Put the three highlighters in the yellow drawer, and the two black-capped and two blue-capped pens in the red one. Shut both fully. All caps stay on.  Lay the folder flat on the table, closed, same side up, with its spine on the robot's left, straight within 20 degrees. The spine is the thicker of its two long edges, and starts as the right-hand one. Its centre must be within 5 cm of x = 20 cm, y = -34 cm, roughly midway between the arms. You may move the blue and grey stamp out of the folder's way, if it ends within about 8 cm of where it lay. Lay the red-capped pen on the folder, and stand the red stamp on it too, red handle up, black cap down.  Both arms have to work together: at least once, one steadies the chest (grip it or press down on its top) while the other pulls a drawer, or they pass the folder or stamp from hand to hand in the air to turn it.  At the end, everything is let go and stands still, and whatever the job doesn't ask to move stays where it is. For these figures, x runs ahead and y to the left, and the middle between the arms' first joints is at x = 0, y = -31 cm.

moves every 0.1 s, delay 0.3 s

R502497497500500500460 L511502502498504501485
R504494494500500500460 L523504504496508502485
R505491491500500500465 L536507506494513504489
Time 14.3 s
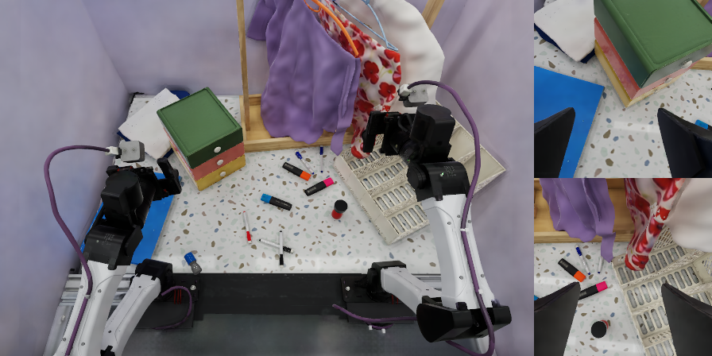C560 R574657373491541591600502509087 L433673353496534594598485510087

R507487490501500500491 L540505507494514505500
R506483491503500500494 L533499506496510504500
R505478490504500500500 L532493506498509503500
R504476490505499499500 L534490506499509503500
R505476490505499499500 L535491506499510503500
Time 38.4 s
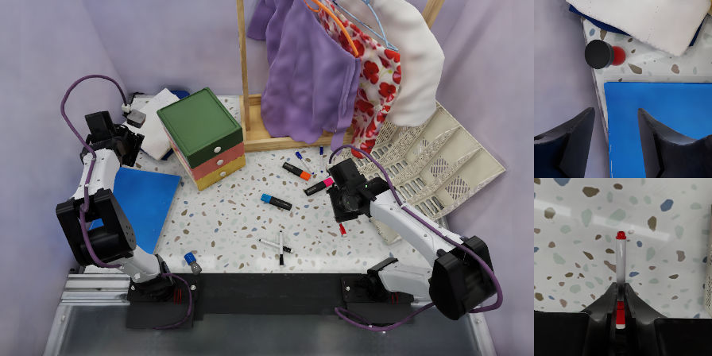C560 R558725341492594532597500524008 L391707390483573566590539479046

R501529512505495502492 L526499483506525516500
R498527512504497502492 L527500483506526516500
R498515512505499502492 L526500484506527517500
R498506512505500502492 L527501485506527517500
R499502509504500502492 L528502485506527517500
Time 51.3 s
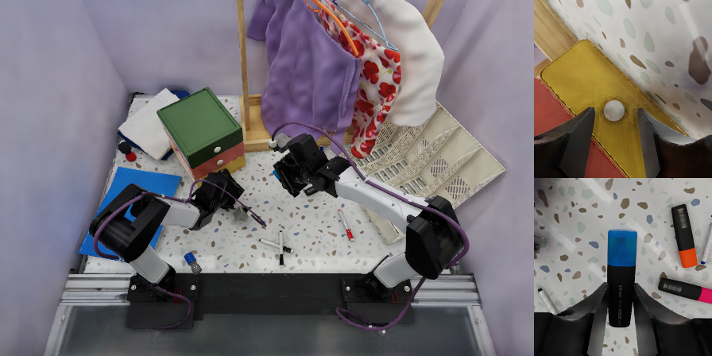C560 R517709365456576548574501567027 L470731381528562573444573460046

R509492508504509502490 L501498502
R508495507503507501490
R507496506503506501490
R507496506503506501490
R507496506503505501490
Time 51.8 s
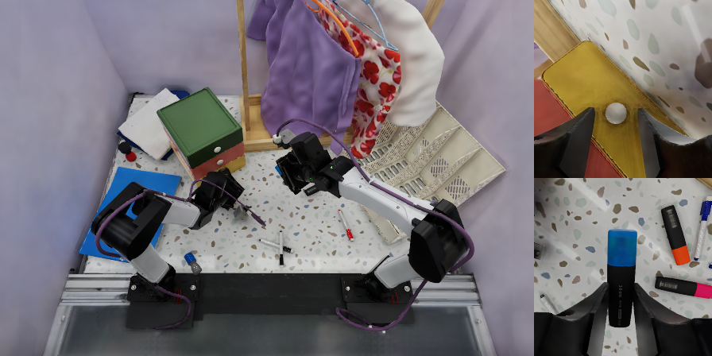C560 R518706367457574552578501562027 L470731382530561574445574461046

R506496505503505501490
R505498504502503501490
R503500503
R501501501
R500502500
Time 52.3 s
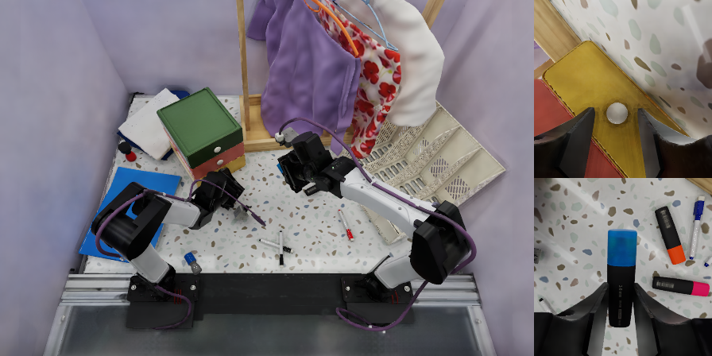C560 R519705368459572555581501559027 L470731382530561574445574461046

hold
hold
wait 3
L499500500500500500460
L499500500500500500460
L500500500500500500467
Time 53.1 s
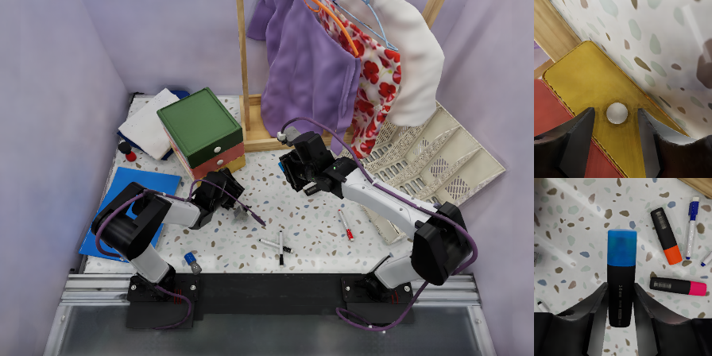C560 R520705369459572557582501558027 L470731382530561574445574461046

L500499500500500500479
L500499500500500500479
L500499500500500500479
L508499489499502499490
L516500478498503498490
L523500466497505498490
L528501457495506497490
L526501459495506496490
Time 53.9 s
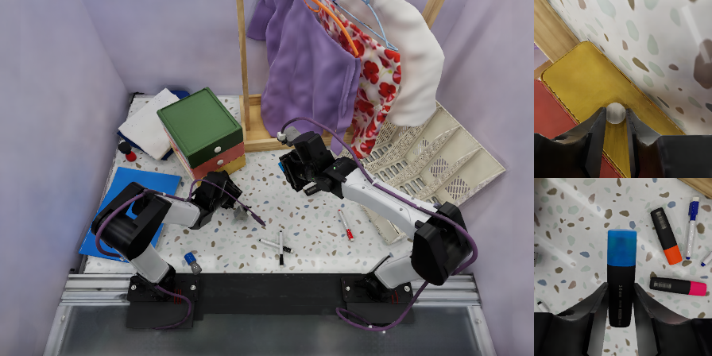C560 R520705369459572557582501558026 L470731382530561573445574461022

L526501459495506496490
L524501461496505496490
L524502462496505496490
L516501472497504496490
L513501477497503496490
